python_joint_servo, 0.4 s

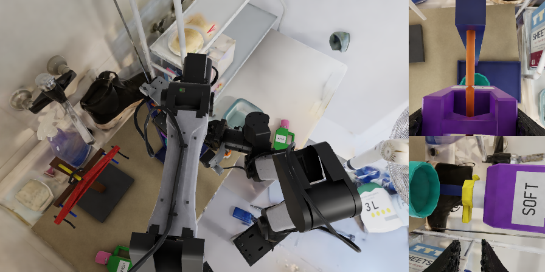R joints -21 89 16 57 -56 -104, 337 -128 296, 80 58 -18, 15 10 98, 19. L joints -41 109 108 -71 -25 -53, 367 -73 384, 48 14 -87, 26 -96 -1, 56. Camera 71 30 987, 32 -23 -92, -58 -81 0
right.servo_j([-0.362, 1.562, 0.277, 0.991, -0.971, -1.810])
right.gripper.move(0.019)
left.servo_j([-0.720, 1.908, 1.879, -1.238, -0.429, -0.919])
left.gripper.move(0.056)

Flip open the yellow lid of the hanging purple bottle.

left.servo_j([-0.721, 1.912, 1.934, -1.282, -0.421, -0.922])
left.gripper.move(0.015)
